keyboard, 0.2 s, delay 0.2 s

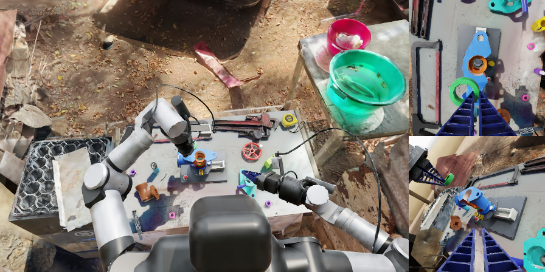R 144 1002 334, -78 33 53, 58 67 45, 12. L -69 965 418, 26 97 4, 16 0 -99, 8. Camera 1204, -1 90 44, 100 2 0

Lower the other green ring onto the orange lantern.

R> x1 L> d9 f13 s4 e2 x8
